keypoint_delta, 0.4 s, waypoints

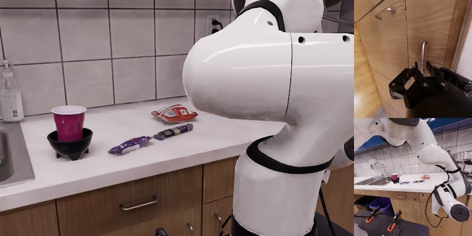R 301 501 1032, -40 55 73, -26 -84 48, 35. Camera 568, 0 29 96, 100 0 0

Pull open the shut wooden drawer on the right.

R502505502491470517509529483
